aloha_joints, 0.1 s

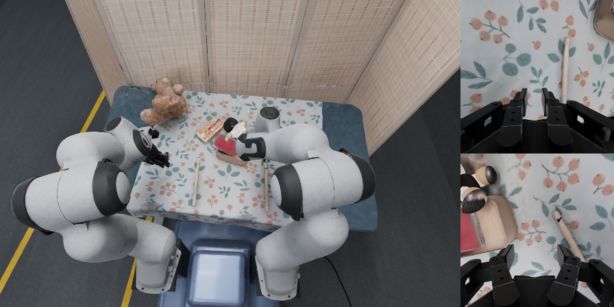R joints 21 -2 -9 -150 1 149 -4, 426 -157 133, 1 2 -100, -51 -86 -2, 56. L joints -13 -12 25 -160 -25 143 -13, 360 266 137, 1 -34 -94, 0 -94 34, 20. Camera -153 -41 1196, 48 1 -88, 4 -100 1
[-0.231, -0.202, 0.434, -2.789, -0.441, 2.490, -0.225, 0.24, 0.370, -0.027, -0.162, -2.621, 0.026, 2.606, -0.066, 0.66]

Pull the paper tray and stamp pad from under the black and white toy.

[-0.231, -0.202, 0.434, -2.789, -0.441, 2.490, -0.225, 0.24, 0.393, 0.033, -0.136, -2.530, 0.095, 2.562, 0.170, 0.74]
